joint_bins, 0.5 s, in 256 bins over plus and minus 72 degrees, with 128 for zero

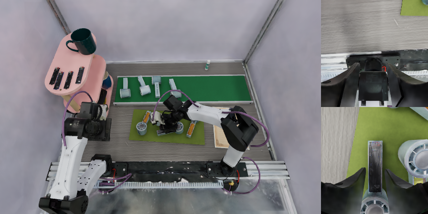R joints 47 100 63 -30 -28 -48, 207 4 62, -12 57 -81, 98 18 -1, 33. L joints -4 46 58 -81 -1 -2, 116 298 185, 34 -2 -94, -5 -100 0, 46. Camera -166 16 966, 49 2 -87, 0 -100 -2

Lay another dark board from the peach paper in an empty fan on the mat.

126 123 135 113 128 127 96 128 128 128 128 128 128 133
